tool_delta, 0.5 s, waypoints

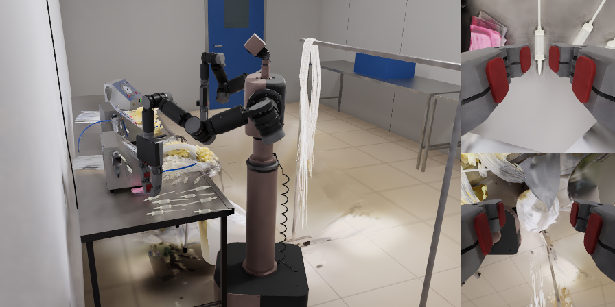R -160 717 2421, -4 100 1, 7 -1 100, 106. L -353 808 1696, -3 100 1, 68 3 -74, 34. Base. Camera 841, 0 34 94, 100 0 0

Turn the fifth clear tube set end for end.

R500500500500500500499 L503498522499501500499 B500500500
